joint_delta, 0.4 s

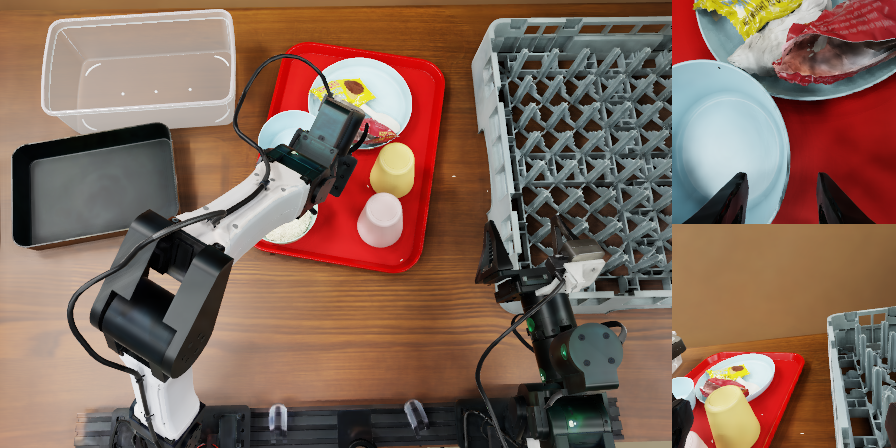R joints 1 2 1 1 -6 11, 243 -227 210, 99 13 -1, 12 -97 -20, 94. L joints -31 112 72 -20 -14 2, 417 37 78, 55 -6 -83, -41 -89 -20, 34. Camera 17 27 914, 32 -1 -95, -3 -100 0

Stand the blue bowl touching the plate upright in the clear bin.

L515585542551510512499
